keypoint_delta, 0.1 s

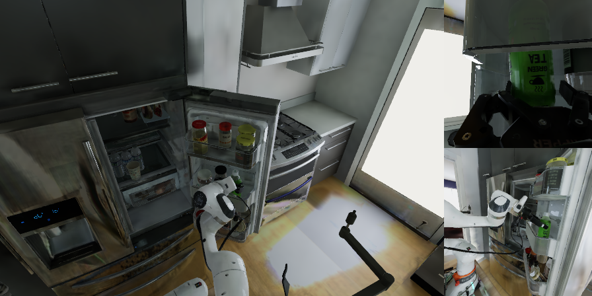R 67 855 902, 45 43 78, -86 -1 51, 80. Camera 1295, 0 58 82, 100 0 0

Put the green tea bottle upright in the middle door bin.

R498498498497502499506503496
